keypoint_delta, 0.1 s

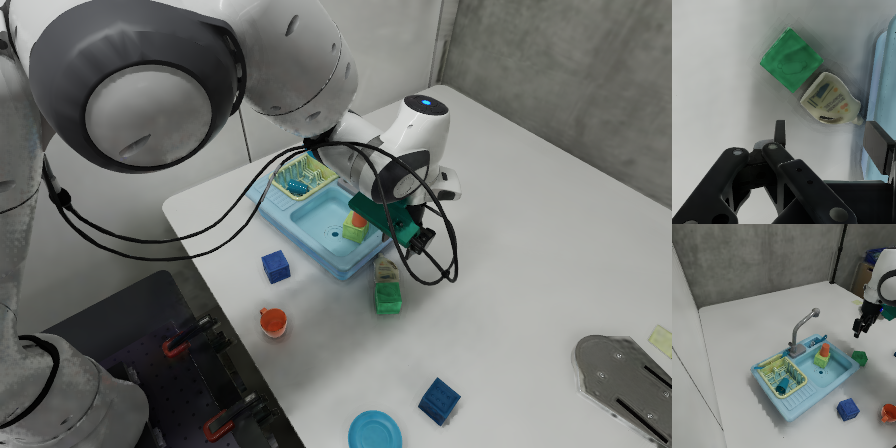R 131 652 518, -1 100 0, -70 -1 72, 62. Camera 828, 0 75 67, 100 0 0

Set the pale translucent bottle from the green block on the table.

R491499509518500510487501487
